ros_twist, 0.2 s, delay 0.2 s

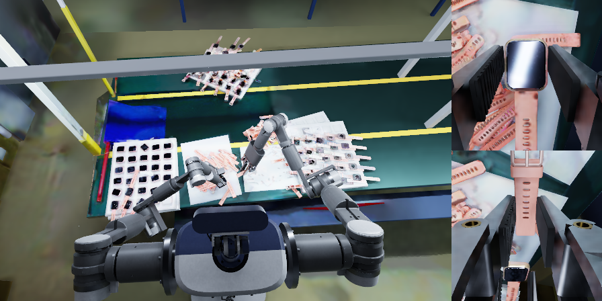R 449 -105 107, -17 27 -95, -89 -45 3, 17. L 406 7 103, 14 -34 -93, -94 -33 -2, 35. Camera -88 11 1314, 48 -2 -88, -5 -100 0

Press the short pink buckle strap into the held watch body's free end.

right_twist: {linear: {x: -0.021, y: 0.059, z: 0.005}, angular: {x: 0.02, y: -0.01, z: -0.01}}
right_gripper: {position: 0.000}
left_twist: {linear: {x: 0.000, y: 0.000, z: 0.000}, angular: {x: 0.00, y: 0.00, z: 0.00}}
left_gripper: {position: 0.000}
